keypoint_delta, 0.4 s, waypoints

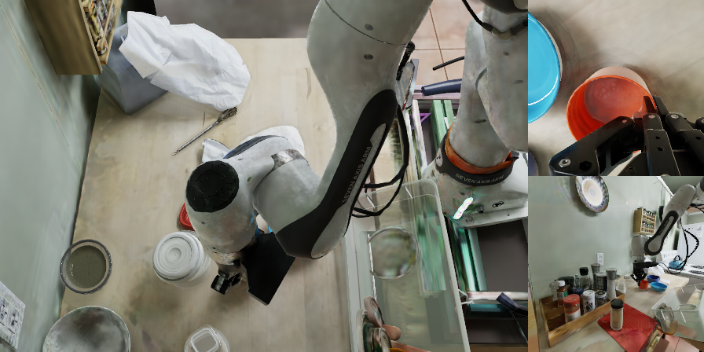R -40 969 396, 8 100 6, -52 9 -85, 4. Camera 1012, 0 85 53, 100 0 0

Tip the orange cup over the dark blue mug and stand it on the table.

R494511490489501497494499504
